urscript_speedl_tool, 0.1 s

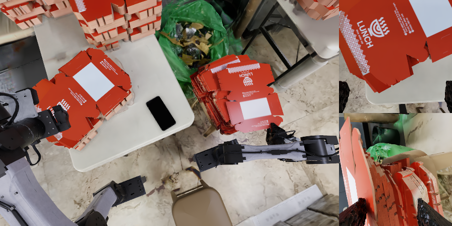R 576 1002 198, 1 44 90, 0 90 -44, 50. L -353 513 123, -18 87 46, 94 0 35, 94. Camera 984, 0 96 27, 100 0 0

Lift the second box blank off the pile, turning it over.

speedl(in_tool([-0.004, -0.005, 0.005, 0.00, 0.00, 0.00]), a=5) # right
rq_move(121) # right
speedl(in_tool([0.000, 0.000, 0.000, 0.00, 0.00, 0.00]), a=5) # left
rq_move(0) # left
